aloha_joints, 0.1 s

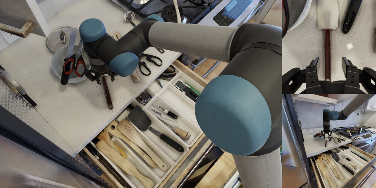R joints -181 -55 87 -122 -90 30, 678 128 81, 0 0 -100, -51 -86 0, 42. Camera 260 363 865, 31 -33 -89, -73 -68 0
[-3.151, -0.963, 1.520, -2.131, -1.567, 0.524, 0.49]

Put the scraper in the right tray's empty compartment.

[-3.146, -0.933, 1.499, -2.135, -1.567, 0.528, 0.49]
